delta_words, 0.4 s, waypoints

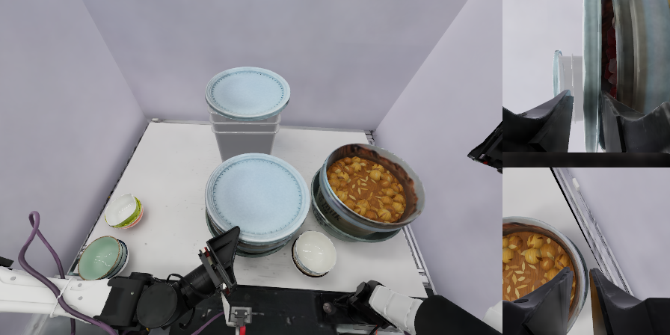R 492 322 270, 43 54 72, 86 0 -51, 16. L -30 466 138, 80 8 59, -4 100 -9, 26. Camera 711, 1 81 58, 100 -1 0

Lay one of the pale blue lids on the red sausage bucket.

R right 0 close 1 L left 7 down 2 near 17 tipaway 0 close 1
